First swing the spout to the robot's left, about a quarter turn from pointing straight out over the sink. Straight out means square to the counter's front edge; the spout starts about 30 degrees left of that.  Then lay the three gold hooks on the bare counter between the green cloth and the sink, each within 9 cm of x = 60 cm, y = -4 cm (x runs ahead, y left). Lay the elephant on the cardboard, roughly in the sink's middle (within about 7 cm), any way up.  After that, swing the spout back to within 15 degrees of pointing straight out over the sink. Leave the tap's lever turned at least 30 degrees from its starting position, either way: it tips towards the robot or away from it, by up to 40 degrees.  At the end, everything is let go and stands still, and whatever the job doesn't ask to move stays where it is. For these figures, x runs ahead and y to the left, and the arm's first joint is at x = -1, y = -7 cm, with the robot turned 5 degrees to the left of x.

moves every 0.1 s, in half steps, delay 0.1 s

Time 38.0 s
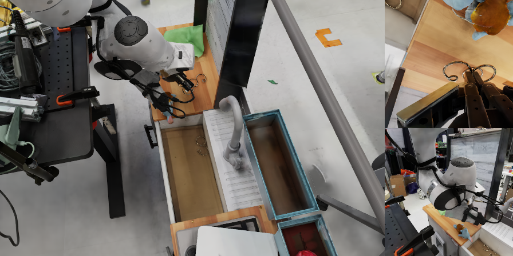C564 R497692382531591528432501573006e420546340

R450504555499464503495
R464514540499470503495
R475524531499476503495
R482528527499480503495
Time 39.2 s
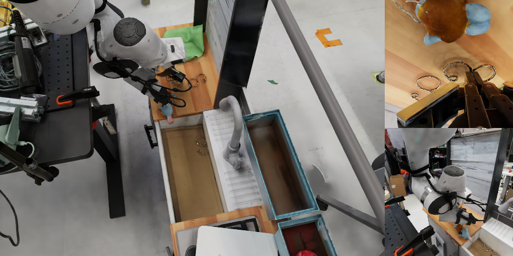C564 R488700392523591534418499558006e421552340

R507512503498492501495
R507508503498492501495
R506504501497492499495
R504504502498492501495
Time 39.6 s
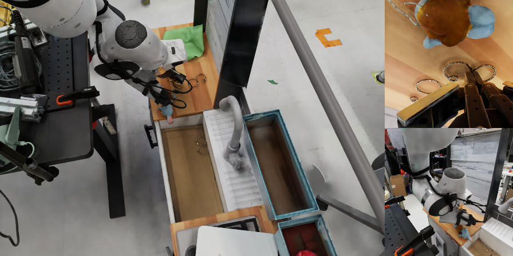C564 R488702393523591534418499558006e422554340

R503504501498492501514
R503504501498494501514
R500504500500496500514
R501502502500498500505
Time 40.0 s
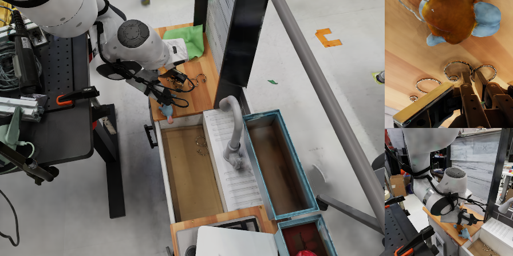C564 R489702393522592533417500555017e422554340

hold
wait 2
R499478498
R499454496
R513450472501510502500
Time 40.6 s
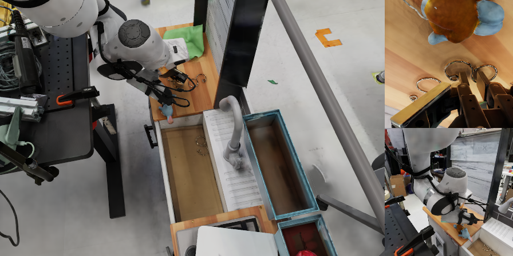C564 R489702393522592533416500555020e422554340

R525448447501520504500
R539454429500526507500
R552460422501530509500
R547468440503526508500
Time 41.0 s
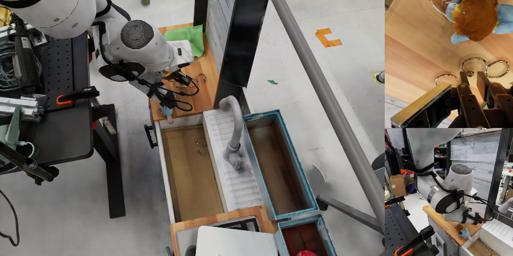C564 R494698386523592532420500560020e420552337

R548468442503528508500
R548470439503532508500
R535474455502528506500
R534476446503528508500
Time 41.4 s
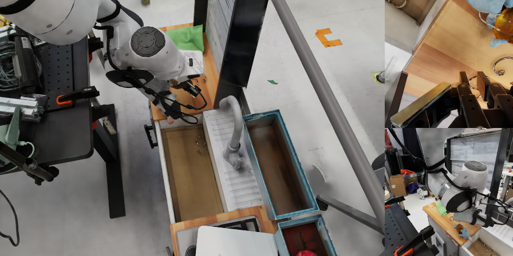C564 R501696377525592529427497569020e419551334

R531476439503532508500
R527482422503536508500
R522488411503538508500
R509502405501536509500
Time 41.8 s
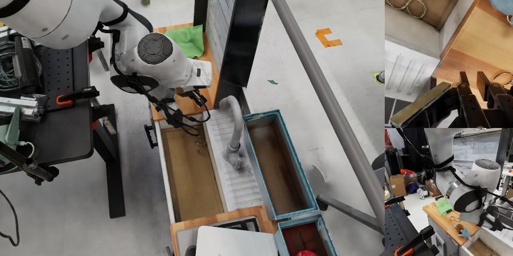C564 R506695367526593527437495577020e418552332

R501514403501536509500
R498514432502528506500
R495528438502528506500
R493538440503530505500
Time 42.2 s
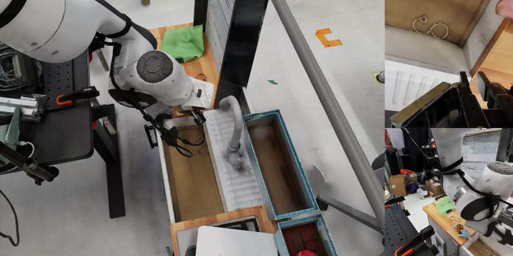C564 R506697354526594523448493585020e417553328

R494540444503528505500
R501554447502526503500
R507566452502524503500
R511570459501522502500
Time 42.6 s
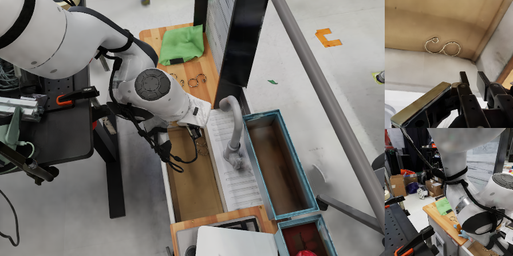C564 R504704346525594521457491590020e417558326

R513552472501518502500
R521546484500514500500
R525540491500510500500
R527536494500508500500
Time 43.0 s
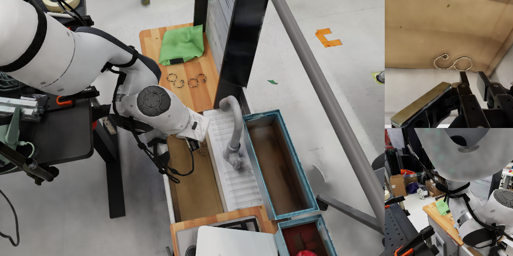C564 R504714343525594521461490592020e417567326

R527532497500508500500
R525528498499506498500
R522518500
R520514501
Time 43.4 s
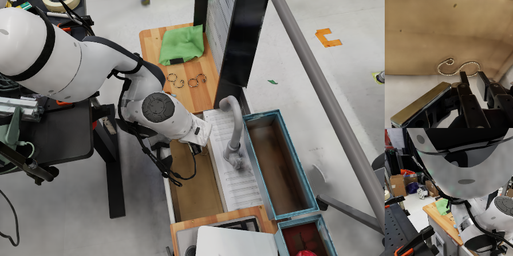C564 R506719342526594520463490592020e417573327

R517510501
R517510501
R517512501
R517510501
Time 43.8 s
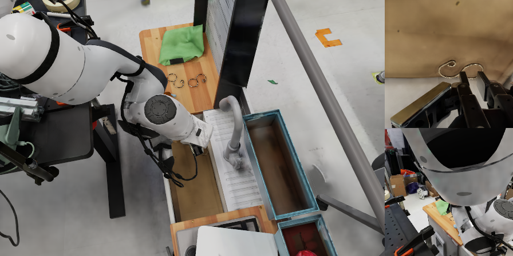C564 R508722342526594520463490592020e417577328

R514506500
R514500500
R512496499
R510494501
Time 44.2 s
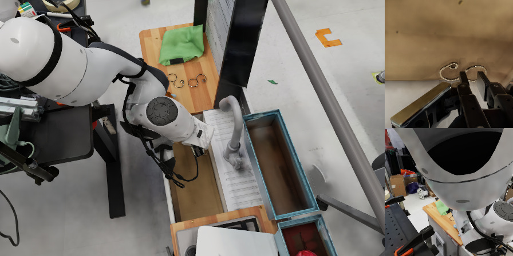C564 R508724342526594520463491593020e417579329

R510492501
R508492502
R507492503
R504494502
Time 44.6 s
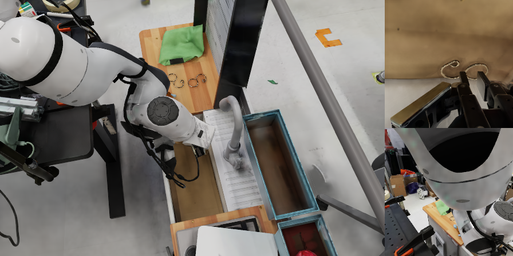C564 R509724342527594520464491593020e417579329

R500496500
R498496497
R497498495
R497498495
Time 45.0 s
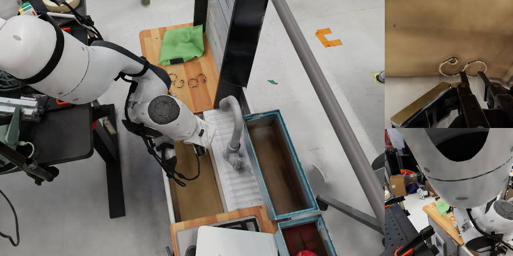C564 R510723343527594520465490593020e417579330

R497496495
R498496497
R499496498
hold
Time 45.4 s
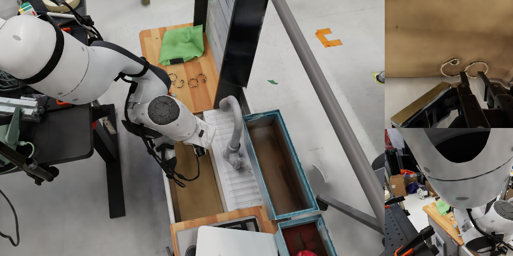C564 R510723342527594520465491593020e417579330

hold
R497498502
R497500502
R497500502
R497504502501500504507
R498506501499500506507
R503512501497502509506
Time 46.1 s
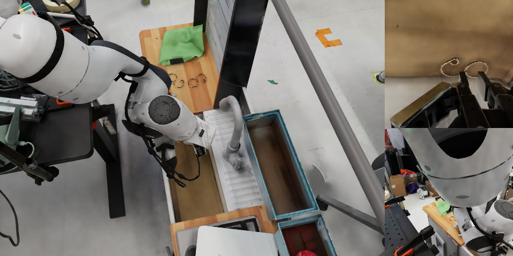C564 R509723342526595520464491593024e418579330

R508518502494502513500
R516524502495504511500
R520526501497506507500
R519532499497506502500
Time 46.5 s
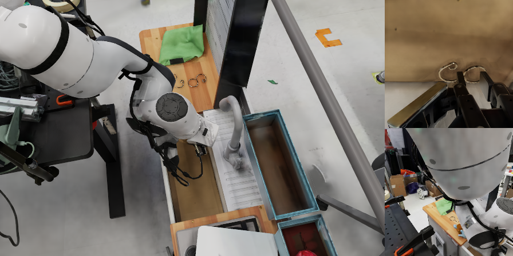C564 R509724343520596518463490592027e419579333

R517540496500506500500
R511544495499506498500
R507546496501508497500
R507538496501506497500
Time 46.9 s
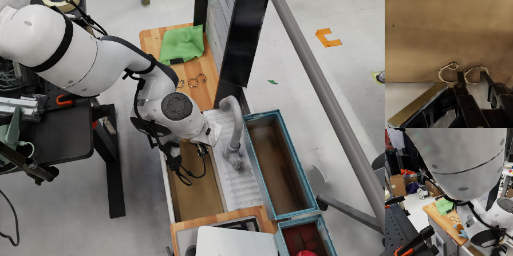C564 R510727343519597517463491593027e419581335

R509530496501506497500
R507528496
R505526497
R506524498502506499474
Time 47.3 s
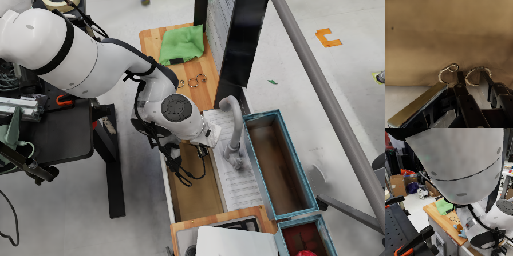C564 R510728343519597517464491593027e419583336

R506522498502506499474
R504522499500504500476e499524513
R499520503500504500486e499520513
R494520506501502502494
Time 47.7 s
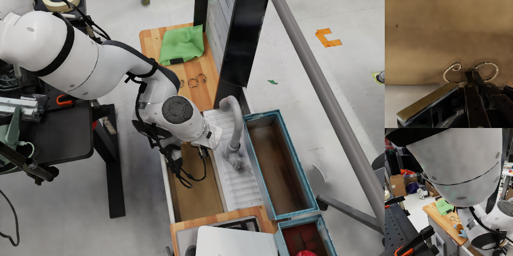C564 R511729342520597517466491593005e419585336

R493520507
R487498506
R483476504
R473438503
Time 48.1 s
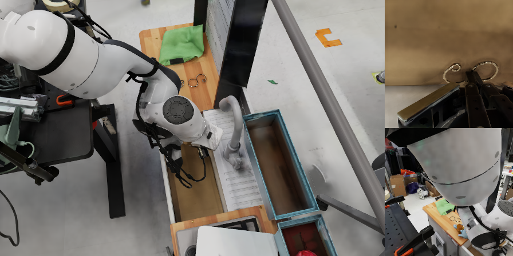C564 R512729342520597517467491594004e419584336

R464398500
R460368500501508494497
R456348498502518489498
R448344501503528483498
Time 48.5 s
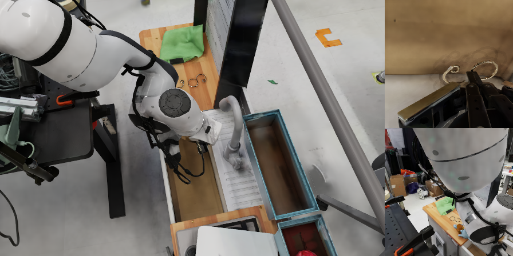C564 R511720343522596517467491594003e420575335

R441350505504534481498
R437364510504536481498
R440376511505534482498
R448404505502522489498
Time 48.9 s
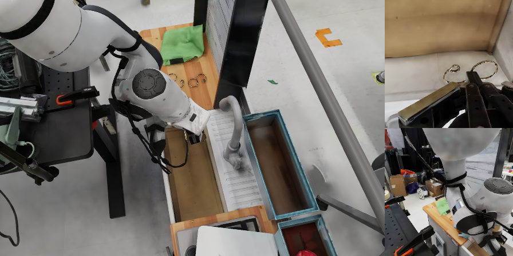C564 R508704344534593514482491598003e420559333

R460430500500512493498
R470448498499506496498
R479460494
R483466492
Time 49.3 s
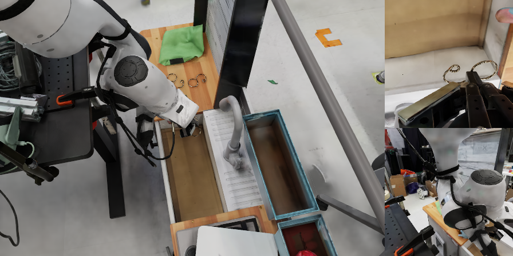C564 R504698346538592513488491599003e419551333

R487466492
R485472496
R484482501
R487492506
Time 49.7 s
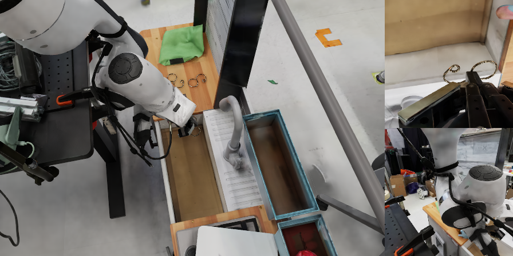C564 R504694344540591512490492599003e418548332

R493500507
R499504506
R502506503
R506504501
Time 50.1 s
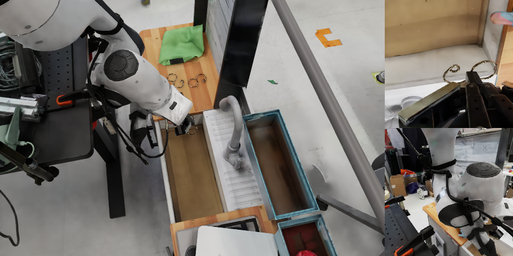C564 R502693345539591512490492599003e417546332

R506504501
R506504501
R506504501
R506504501
R506504501
R506504501
R506504501
R507504522502494499498
R509504542502490499498
R510504565500482500498
R509504578498476501498
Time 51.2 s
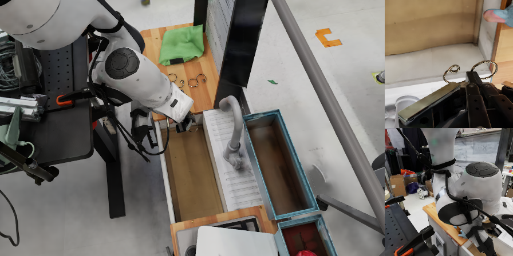C564 R503693348539591514488490599003e418547333

R507504587497472499498
R506506589497470502498
R505506588497470502498
R504506579497470502498
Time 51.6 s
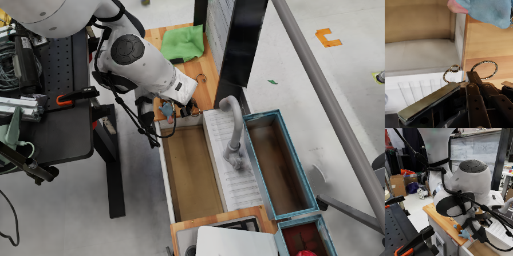C564 R504692361539590518478490597003e419547337

R503508555497476502498
R501522538495480503498
R499534524496484505498
R499540517496486505498
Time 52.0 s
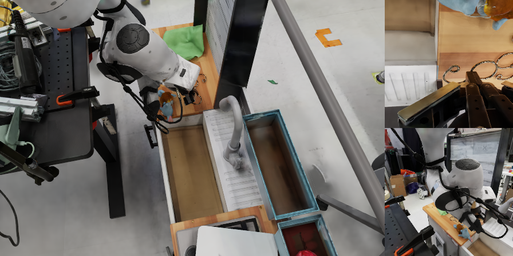C564 R505693371538590521470490595003e421548341

R499540513495486503498
R500536507497488502498
R501534504497490502498
R503530501497492502498
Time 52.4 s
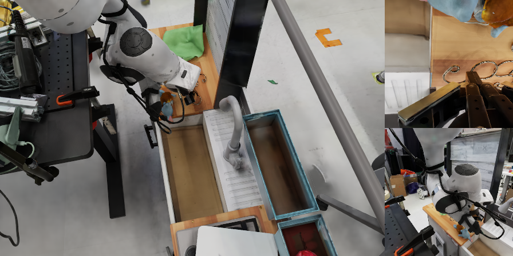C564 R504697373537590522468490594003e422552342

R502526499497492502498
R502524499497492502498
R500526500495492503498
R500522500495492503498
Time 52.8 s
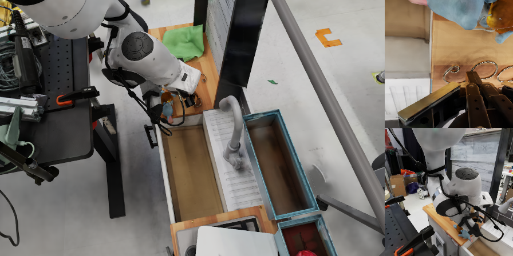C564 R505700373537590522468490594003e422555341

R500518500495490503498
R499512498495490503498
R499510498495490503498
R497510499495492503498
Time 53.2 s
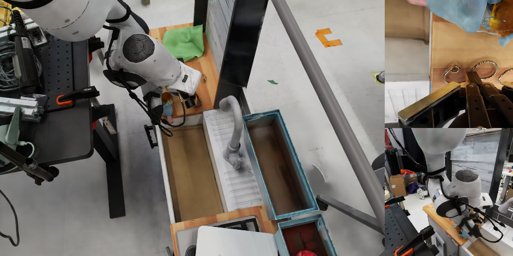C564 R505701373537590523468490594003e422556342

R496510498495492503514
R496508498497494502514
R496506498497494502513
R498506497
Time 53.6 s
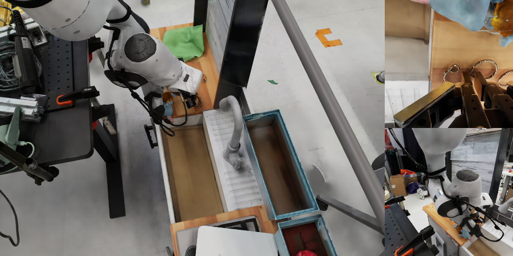C564 R505701373535591523465490593015e422556342

R495506496
R495506496
R493506497
R493506497
R493506497
R493506497
R493506497
R493506497
R493506497
R493506497
R493506497
R493480497
R493456497
R488410496498500501540
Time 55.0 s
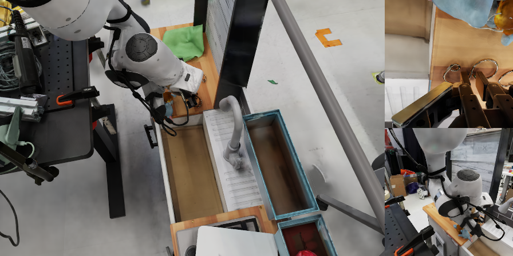C564 R505701373535591522464491593017e422555342

R481368496498500501540
R469376497494484506540
R456402498489470509540
R447432497488460511540
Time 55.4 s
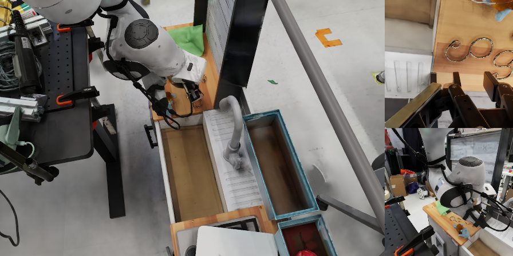C564 R507690373534591522459494591041e421547343

R445456493487454509540
R444470492486452507532
R447474492486450507524
R449472495486450507515
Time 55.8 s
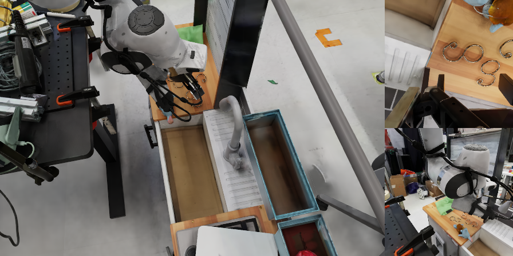C564 R502686372525595521439499579077e418539342

R452470496486450507506
R452468496487450506500
R452468496486448504500
R452468496486448504500
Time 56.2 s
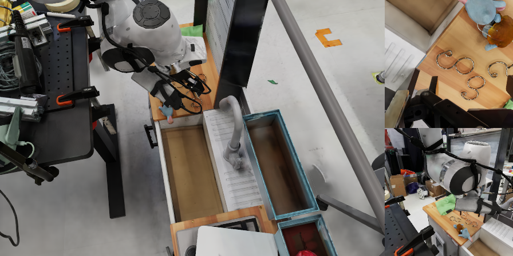C564 R497686371516597518420502561087e417536341

R453468498487450506500
R453468498487450506500
R454468499486450504500
R455468501486448504500
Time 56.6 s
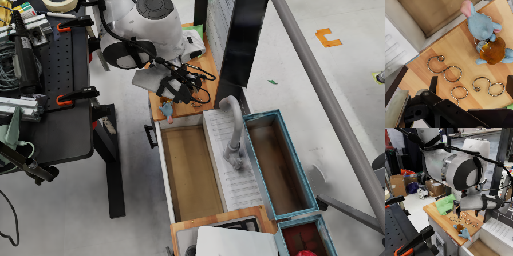C564 R492685370509599513407503537087e416534342

R455470504486450504500
R463470505491464504500
R468470507491468504500
R470472505491470504500
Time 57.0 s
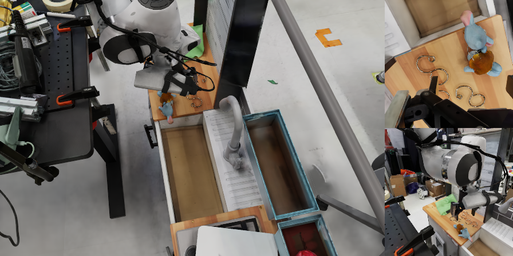C564 R487684369503600507401502515087e416532342

R469472504491468504500
R467474505492468503500
R469474504491468501500
R472474504494476502500
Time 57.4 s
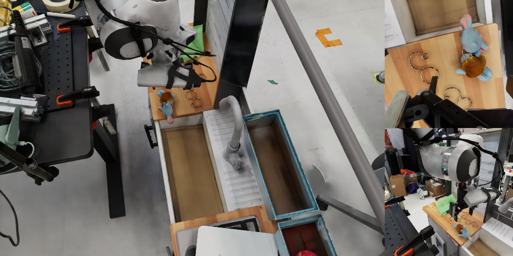C564 R485684369500600503400500499087e415530344

R477474505496482501500
R482474505497490499500
R484476506499494498500
R486478507
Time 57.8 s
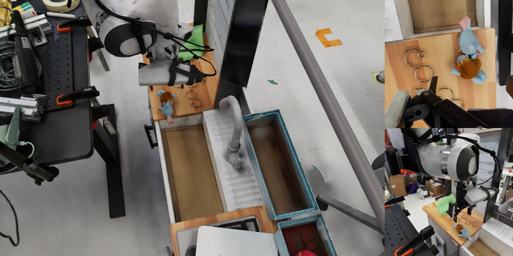C564 R483683368499600500400499491087e415529344

R486478507
R487478509
R488478508
R493484507
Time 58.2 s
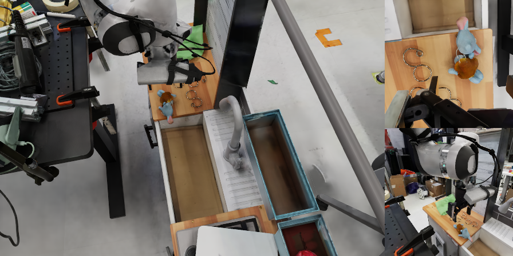C564 R482682368499600499400499490087e414528345

R497490507
R499498506
R502502506
R503506505
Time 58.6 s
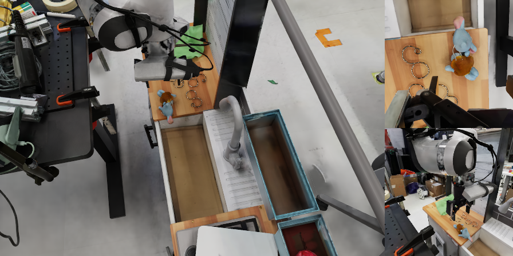C564 R481680369499600499401499489087e413525345

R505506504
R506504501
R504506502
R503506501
